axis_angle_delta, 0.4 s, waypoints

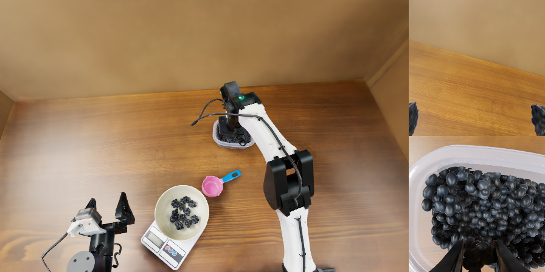R 493 -122 83, 18 4 -98, 0 -100 -4, 20. L 246 259 195, 100 3 -8, 5 -97 25, 88. Camera 71 -4 865, 47 -2 -88, -7 -100 -1

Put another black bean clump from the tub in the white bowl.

right position: -0.5 1.5 4.0; rotation: 0.35 -0.17 -0.92 8.5; gripper: 1.8
left rotation: -0.03 -0.74 -0.67 0.2
